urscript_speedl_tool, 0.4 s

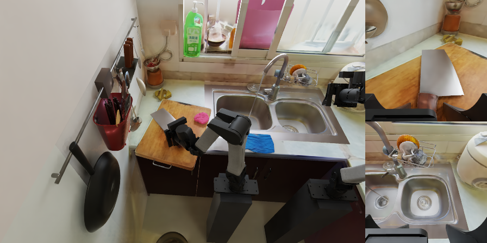R 703 721 732, 8 65 76, 100 -2 -9, 73. L -57 926 700, -52 36 77, 83 0 56, 63. Camera 963, 0 75 66, 100 0 0

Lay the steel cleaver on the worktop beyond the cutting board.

speedl(in_tool([0.000, 0.000, 0.000, 0.00, 0.00, 0.00]), a=5) # right
rq_move(3) # right
speedl(in_tool([0.000, 0.000, 0.000, 0.00, 0.01, 0.01]), a=5) # left
rq_move(177) # left
